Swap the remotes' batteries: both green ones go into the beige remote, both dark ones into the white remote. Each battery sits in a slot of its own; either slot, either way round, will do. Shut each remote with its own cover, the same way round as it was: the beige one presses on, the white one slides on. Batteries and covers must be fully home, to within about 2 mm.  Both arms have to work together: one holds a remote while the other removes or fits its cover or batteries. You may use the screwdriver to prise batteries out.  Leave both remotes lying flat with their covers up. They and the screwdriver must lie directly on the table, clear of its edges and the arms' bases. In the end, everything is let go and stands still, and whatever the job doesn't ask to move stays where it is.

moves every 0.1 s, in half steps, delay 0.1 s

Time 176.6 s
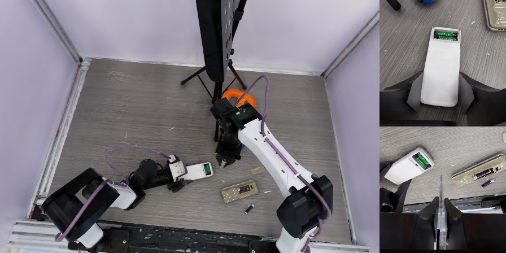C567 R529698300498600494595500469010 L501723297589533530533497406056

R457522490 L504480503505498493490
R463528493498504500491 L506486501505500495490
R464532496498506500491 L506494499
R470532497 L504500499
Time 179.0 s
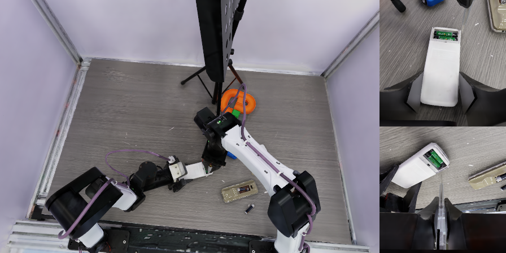C567 R519706298499600494594499467010 L501723298589531533535500406056

R500496500 L497512493495500503490
R500496500 L495512493495500503490
R500496500 L495512493495500503490
R500496500 L495512495495500503490
R503500505 L495512495495500503490
R505502509 L495512495
R506504511 L495512495
R505506509 L495510495
R503508509 L495510495
R503510509 L495510495
R503512507 L495510495
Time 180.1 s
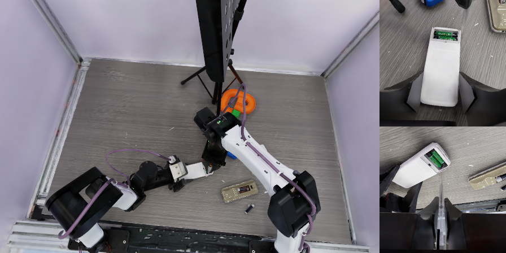C567 R519706298498600494594500467010 L502723298589531533535500406056

R503512507 L495510495
R505512505 L497508495
R506510503 L497506495
R506510503 L497508495
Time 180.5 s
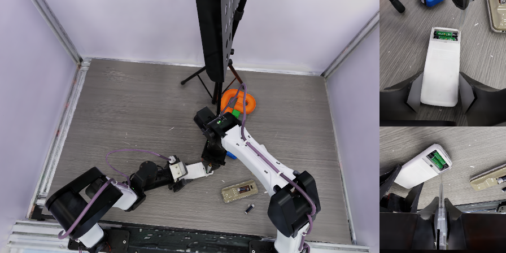C567 R518706298498600495594500467010 L502723298589531533535500406056

R506510503 L497506495
R506510503 L497506495
R506510501 L497506495
R504508501 L497506495
R502508498 L497506495
R500504500 L498506498
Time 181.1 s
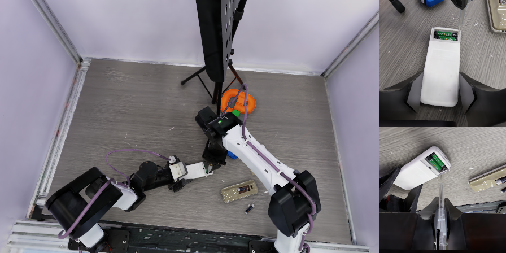C567 R519707299498600495594500466010 L502723298589531533535500406056

R500504500 L498504498
R500504500 L498504498
R500504500 L498504498
hold
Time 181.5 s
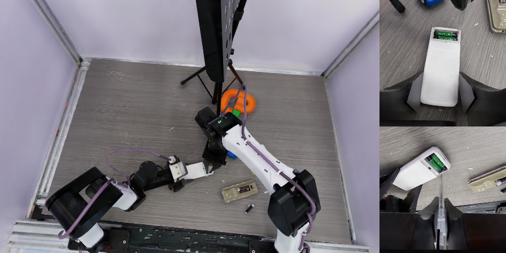C567 R519707299498600494594500467010 L502723298589531533535500406056

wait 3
R498500500
R498502500
R498504500
R498506500
R500508500
R500508498
R500510498
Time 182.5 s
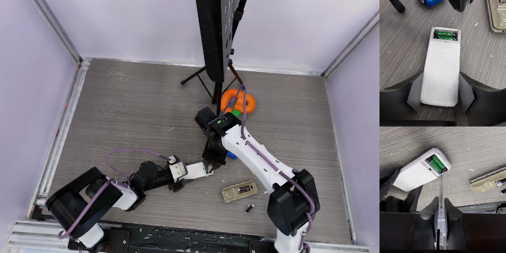C567 R519708299498600494594500467010 L502723298589531533535500406056

R500510498
R498510498
R501512496
R501510496
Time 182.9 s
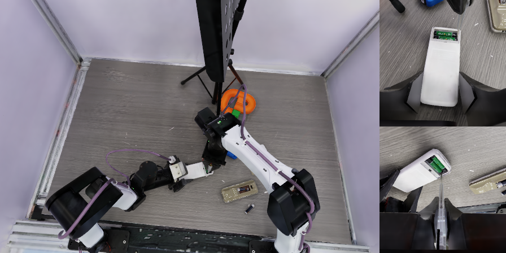C567 R519708299498600494594500467010 L502723298589531533535500406056

R501508496
R498504498
hold
hold
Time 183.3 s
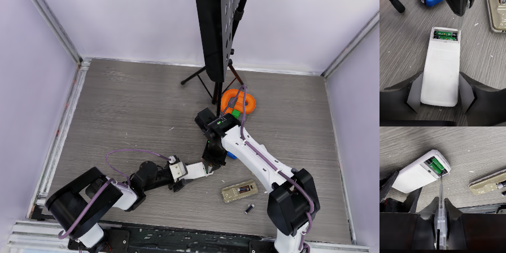C567 R519709299498600494594500467010 L502723298589531533535500406056

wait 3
R500502498
R500504498
R502506498
R503506496
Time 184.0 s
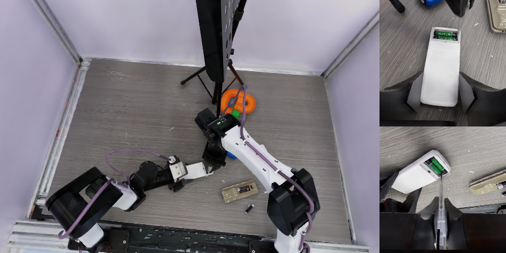C567 R519710299498600494594500467010 L502723298589531533535500406056

R500506498
R500502500
R500502500
R500502500
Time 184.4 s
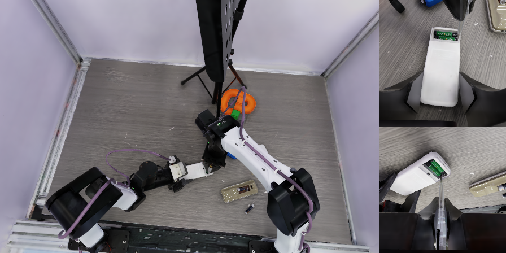C567 R519711298498600494594500467010 L502723298589531533534500406056

hold
hold
hold
hold
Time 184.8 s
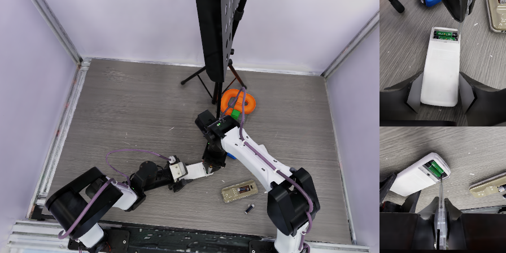C567 R519711298498600494594500467010 L502723298589531533534500406056

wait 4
R496498499
R494500497
R494500499
R494502499
R494502499
R494504499
R494504499
R494504499
R495504495509500504491
R495504491517500505491
R498500489527498507491
R498500487531498508491
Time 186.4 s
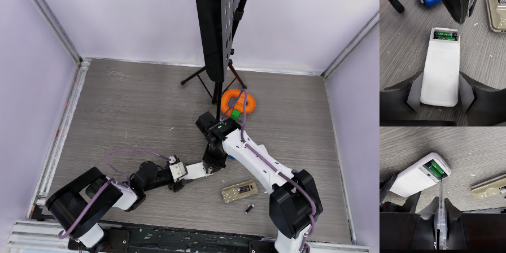C567 R519712298496600498594503466010 L502723298589531532534500406056

R498500487533498506491
R498502487533500506491
R497502491524500504491
R496502497514500502491 L498504502
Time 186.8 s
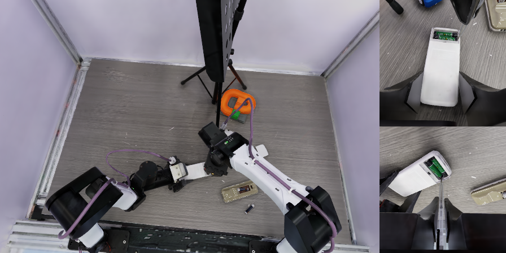C567 R520712296493599513594511468010 L502723298590531532533501406056

R496500501506500501491 L498504502496496501490
L497504504496496499490
L497504504496496499490
L498504502496496501490
L498504502496496501490
L498504502496496501490
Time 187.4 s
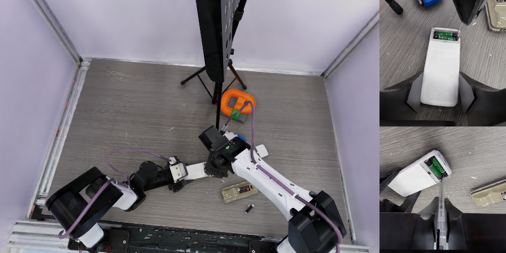C567 R520712295492598516594512468010 L502723298590531531533501405056

L496504501494496501490
L496504501496496501490
L498504502496496501490
L496504501496496501490
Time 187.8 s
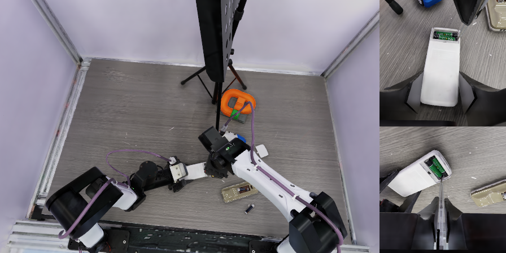C567 R520712295493598517594512468010 L502723298590531531533501405056

L498504502496496501490
L498504502496496501490
L498504502496496501490
L496504501496496501490
L496504501496496501490
R498502498506500501491 L498504502496496501490
R499502496510500502491 L498504502496496501490
R499502494515500505491 L498504502496496501490
R499502494515500505491 L496504501496496501490
R501502496509500504491 L496504501496496501490
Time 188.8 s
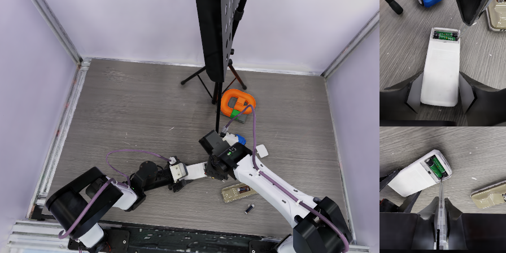C567 R520712294491597522594516469010 L502723297590531531533501405056

L498504502496496501490
L498504502496496501490
L498504502496496501490
L496504501496496501490
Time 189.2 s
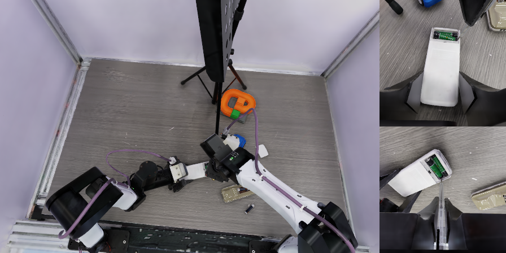C567 R520712294490596525593518469010 L502723297590531531533501405056

L496504501496496501490
L498504502496496501490
L498504502496496501490
L498502502496496501490
L496504501496496501490
L498504502496496501490
L498504502496496501490
L498504502496496501490
L496504501496496501490
L496504501496496501490
R501498506489500496491 L498504502496496501490
R502496513477500494491 L498504502496496501490
R501494516467500492491 L498504502496496501490
R503494519463500491491 L496504501496496501490
R505494517465500494491 L498504502
R507496516465498494491 L498504502
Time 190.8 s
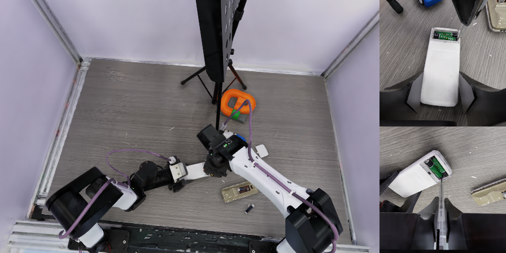C567 R520712296495599512594509467010 L502723298590531532533500406056

R508496514468498494491 L498504502
R510496514472498495491 L496504501
R514496511480498496491 L496504501
R517494509488498498491 L498504502
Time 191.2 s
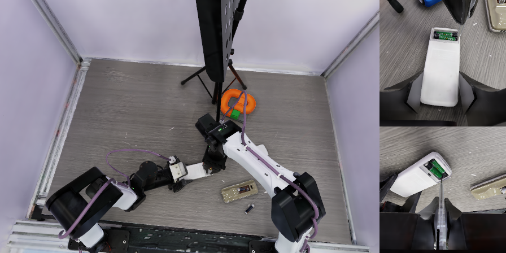C567 R519712297497600497594502466010 L502723298590531532534499406056

R519494507494498497491
R519494507
R519494509 L498504502
R519494509 L498502502
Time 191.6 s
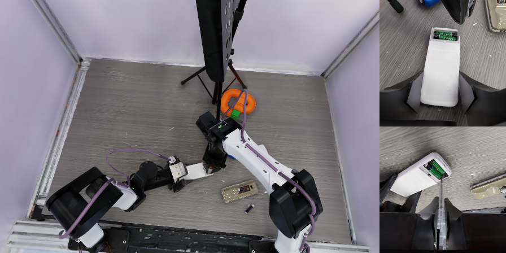C567 R519712298496600495594502466010 L502723298589531532534499406056

R519494509 L498504502
R519494509 L498504502
R519494509 L498504502
R517494507 L498504502
R517494507 L496504501
R515494507 L496504501
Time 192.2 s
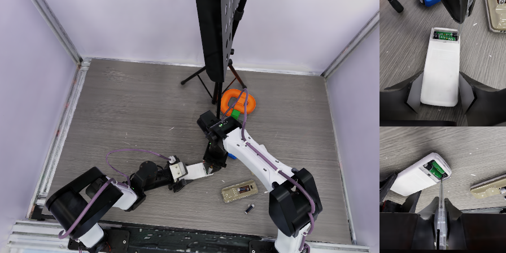C567 R520712298495600493594502467010 L502723298589531532534499406056

R515494505 L496504501
R513496504
R513496504
R511496504
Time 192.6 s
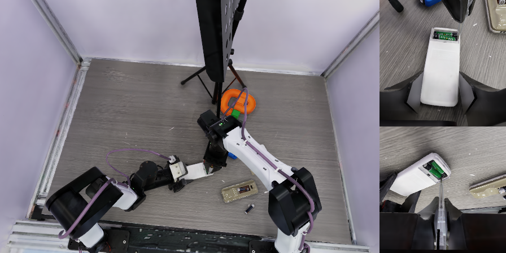C567 R520712298495600493594502467010 L502723298589531532534498406056

R511496504
R509496504
R509498504
R508498503
R508498503
R508498503
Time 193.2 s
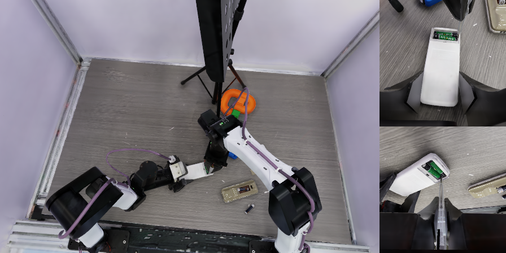C567 R520712298496600493594501467010 L502723298589531532534498406056

R506498503
R504498501
R492498499
R490498498
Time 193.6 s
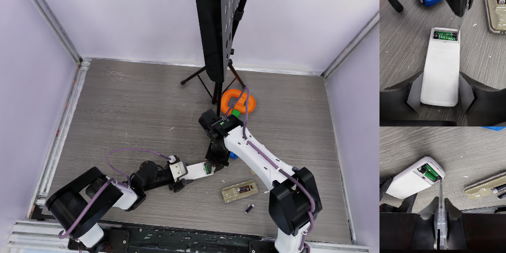C567 R523712299499600494594499467010 L502723298589531532534498406056

R490498498
R490498498
R490498498
R490498498
R490498498
R490498498
R490498498
R492498499
R492498499
R492498499
R492498499
R492498499
R492498499
R492498497
R494500497
R494500497
R496500497
R494500497
R496500499
R496500499
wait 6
R494500497
R491502496
R491502496
R492502497
R492504497
R492506497
R492506497
R492506497
R494506497
R494506497
R494506497
R494506497
R494506497
R496506497
R496504497
R496504497
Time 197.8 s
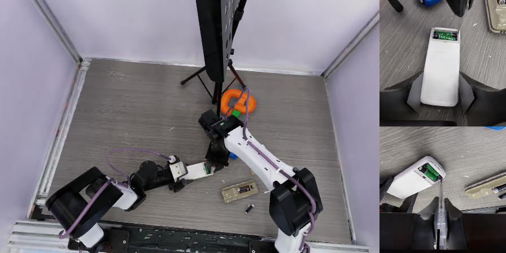C567 R522712299499600494594499466010 L502723297589531532534498406056

R496504497
R498504500
hold
hold
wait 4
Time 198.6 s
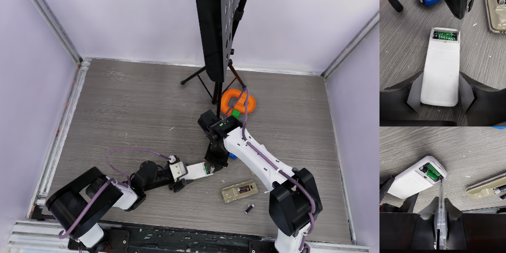C567 R521712299498600494594500466010 L502723297589531532534498406056

R508502501
R508502501
R510498502
R513496504
R513496504
R515496505
R514496502
R516496503
R516496503
R514496502
R514496502
R514496502
R513496504
R511496504
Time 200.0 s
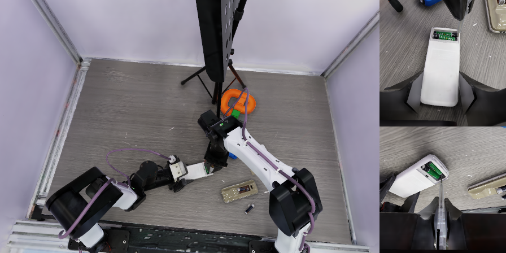C567 R521712299497600494594501466010 L502723297589531532534498406056

R508496501
R506496501
R506496501
R506496501
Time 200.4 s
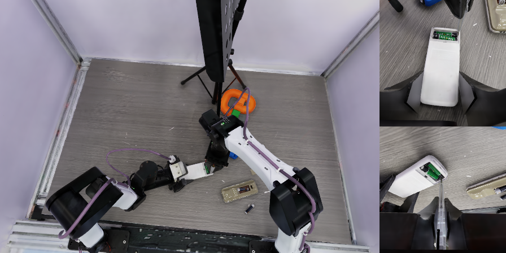C567 R522712299497600494594501467010 L502723297589531532534498406056

R504498501
R504496501
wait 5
R500500500
hold
R500502500
R500504502
R499504496510500502491
R498504489519500505491
R498504489519500505491
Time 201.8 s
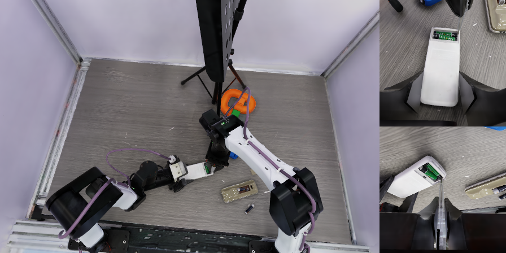C567 R522712299497600494594501467010 L502723297589531532534498406056

R502504490526500505491
R499504492528500505491 L497502504
R502506490533502506491 L497502504
R502506490535504508491 L497502504
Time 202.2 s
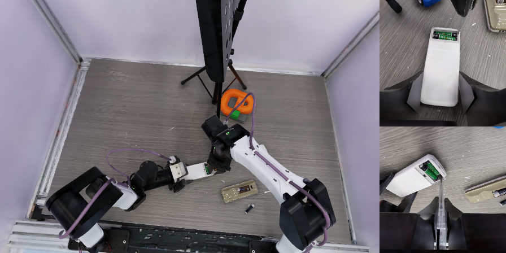C567 R523711297494600505595507469010 L502723297590531531533499406056

R499506494528504505491 L497502504
R498506500518504503491 L497502504
R497508504510504502491 L495502505498494500490
R499508504506504501491 L497502506498494500490
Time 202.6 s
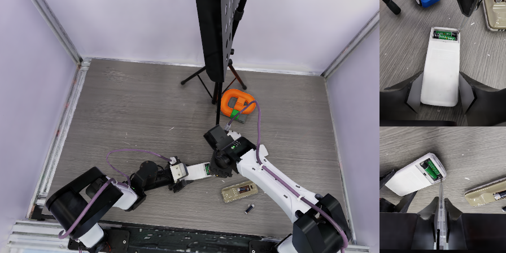C567 R523711295492598516594513470010 L502723297590531530532500405056

R499508504506504501491 L497502506498494500490
R499508504506504501491 L495502505498494500490
R499508504506504501491 L495502505498494500490
R499508504 L497502506498494500490
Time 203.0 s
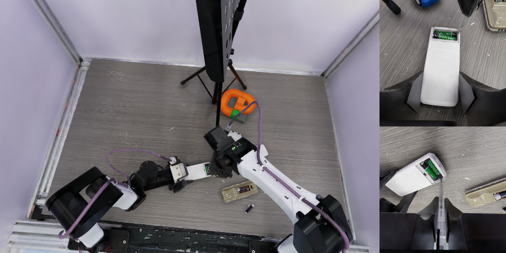C567 R523711295491598517594514469010 L502723297590531530532500405056

R499508504 L495502505498494500490
R497508504 L495502505498494500490
R499508504 L497502506498494500490
R499508504 L497502506498494500490
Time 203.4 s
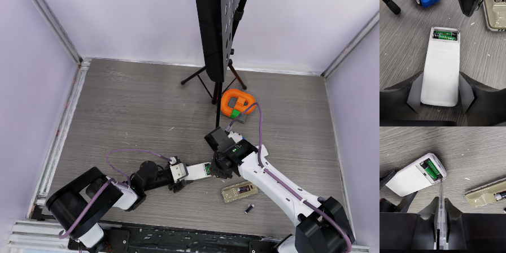C567 R523711295491598518594514469010 L502723297590531530532500405056

R499506504 L495502505498494500490
R497506504 L497500506498494500490
R497506504 L497502506498494500490
R500506502506500501491 L497502506498494500490
R500508500510500502491 L495502505498494500490
R500508498514500502491 L497502506498494500490
R501508496516498503491 L497500506498494500490
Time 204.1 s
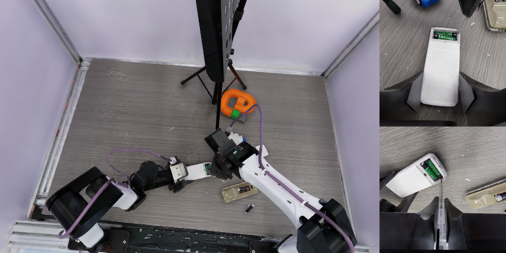C567 R523711295491597521594516469010 L502723297590531530532500405056

R500508498510498502491 L497500506
R500508498 L497502506498494500490
R500508500 L497502506498494500490
R498508500 L497502506498494500490
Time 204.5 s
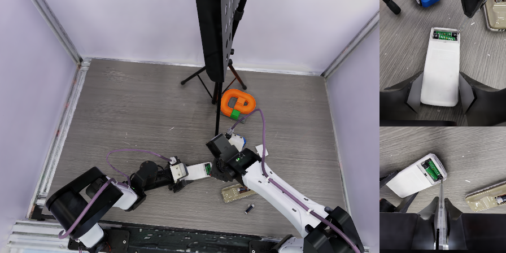C567 R523712294489596527593519470010 L502723297590531530532500405056

R500508500 L497502506
R500508500 L497502506
R500508500 L497500506
R498508500 L497502506498494500490
R498508500 L497502506498494500490
R498508500 L497500506
R498508500 L497500506
R498508500 L497502506498494500490
R498508500 L497502506
R498508500 L497502506
R498508500 L497502506
R498508498 L497502506498494500490
R501508496500500500491 L497500506
R501508494 L497502506498494500490
R501508492502500500491 L495502505498494500490
R501508492 L497502506
R502510490502498500491 L497502506498494500490
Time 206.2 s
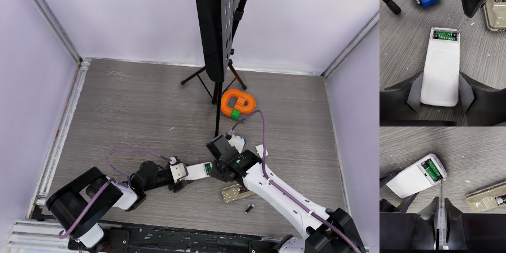C567 R523712294489595529593520470010 L502723297590531530532500405056

R502508490 L497502506498494500490
R502508490 L497502506498494500490
R499508492 L495502505498494500490
R499508492 L497502506498494500490
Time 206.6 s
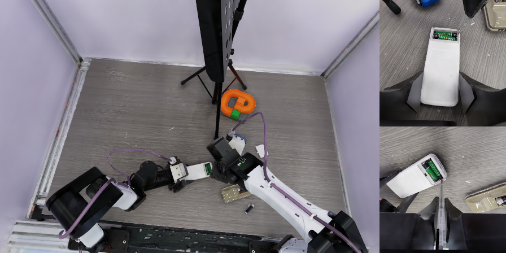C567 R524712294489594531593521470010 L502723297590531530532500405056

R499508492 L497502504498494500490
R501508492 L497502506498494500490
R501508492 L497502506498494500490
R501508492 L495502505498494500490
R499508492 L497502506498494500490
R499508492 L497502506498494500490
R499508492 L497502506498494500490
R501508492 L497502506498494500490
R499508492 L497502506498494500490
R499508492 L497502506498494500490
R499508492 L497502506498494500490
R500504502489500494491 L497502506498494500490
R498498512482502489491 L497502506498494500490
R498498512482502489491 L497502506498494500490
R498498514476502488491 L495502505498494500490
R497498516473502491491 L497502506
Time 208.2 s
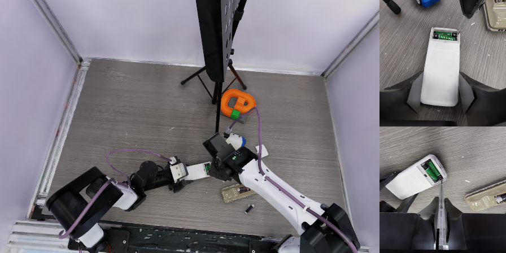C567 R523711295493596526594515469010 L502723297590531530532500405056

R497496518467502492491 L497502504
R500496520463502493491 L497502504
R503496517466500496491 L497502504
R505496515472498499491 L497500504
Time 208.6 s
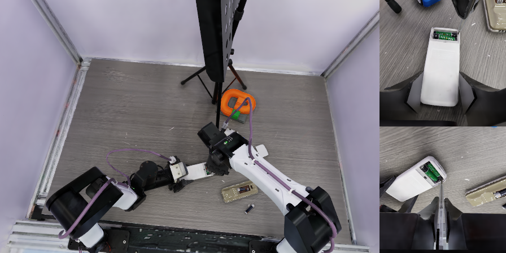C567 R522712297500599512594504466010 L502723297590531531533499406056

R506496511482498501491 L497502504
R506496509487498502491 L497500504
R507498507491498503491 L497500504
R507500507493496503491 L497500504
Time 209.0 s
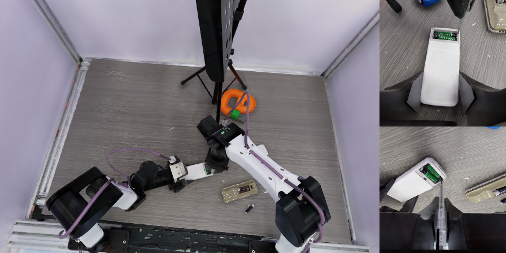C567 R522712298501600504594501465010 L502723297590531531533498406056

R507500505494496501491 L497500504
R505500505494496501491 L497500504
R507500505494496501491 L497500504
R505500505494498501491 L497500504
R505500505494498501491 L497500504
R505500505494498501491 L497500504
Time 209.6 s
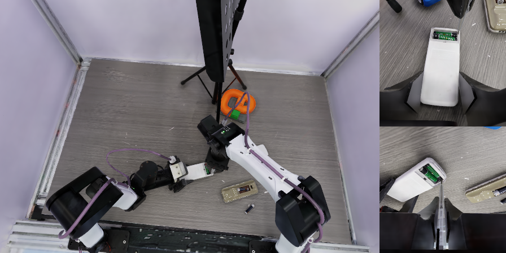C567 R522712298500600504594501465010 L502723297590531531533498406056

R505500505 L497500504
R505498505 L497500504
R506498503 L497500504
R504498503 L497500504
